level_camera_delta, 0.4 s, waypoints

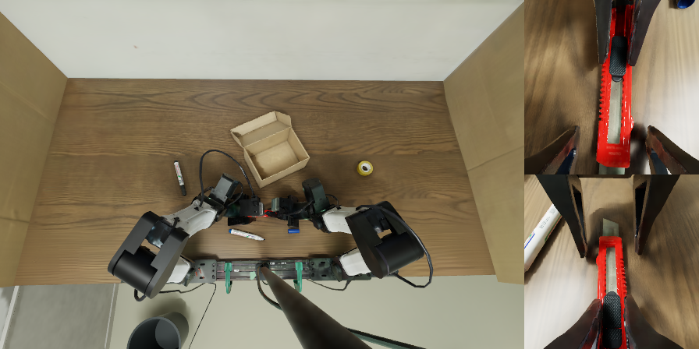R 63 879 153, -84 54 2, 2 0 100, 16. L -6 889 152, 63 78 1, 3 -1 -100, 46. Camera 903, 3 95 32, 100 -3 0

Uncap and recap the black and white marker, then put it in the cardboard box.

R519441496509498504499 L481462503513487492501
